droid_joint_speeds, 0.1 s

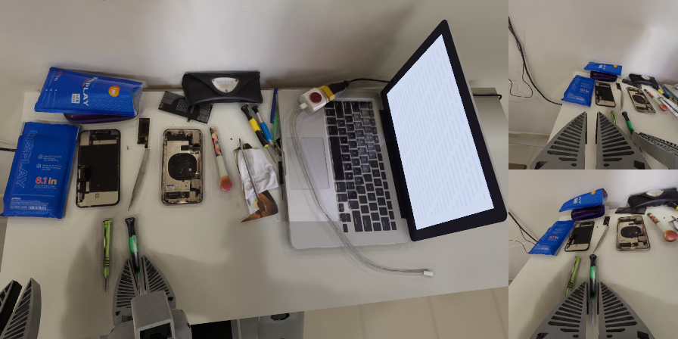R joints -99 -7 -44 -128 40 -46 -56, 412 106 20, 71 26 -66, 15 -97 -21, 17. L joints 143 4 -10 -154 -21 34 0, 387 240 95, 88 -8 -46, 1 -98 17, 17. Camera 369 -2 609, 32 -16 -93, -10 -99 13

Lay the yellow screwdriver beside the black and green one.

[0.02, 0.14, 0.13, -0.27, 0.13, -0.39, -0.19, 0.85, 0.00, 0.00, 0.00, 0.00, 0.00, 0.00, 0.00, 0.85]
